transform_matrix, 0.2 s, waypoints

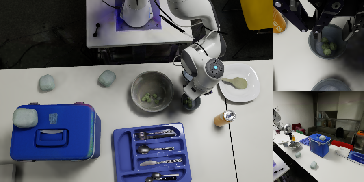R 477 270 117, 0 1 -100, -11 -99 0, 45. Camera 789 0 1248, -28 0 -96, 1 100 -1
matrix: 0.994 -0.110 -0.002 0.477 -0.110 -0.994 0.005 0.270 -0.003 -0.005 -1.000 0.117; gripper: 0.045

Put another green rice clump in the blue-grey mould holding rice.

matrix: 0.899 -0.437 -0.003 0.474 -0.437 -0.899 -0.005 0.183 0.000 0.005 -1.000 0.116
